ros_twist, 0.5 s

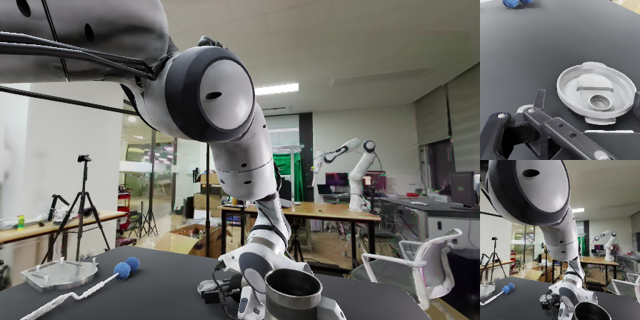R 659 29 25, 26 89 -38, 96 -29 -1, 88. Camera 83 -318 386, 91 41 9, 41 -91 1

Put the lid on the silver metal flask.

twist: {linear: {x: 0.000, y: 0.001, z: 0.000}, angular: {x: -0.01, y: 0.00, z: 0.00}}
gripper: {position: 0.088}
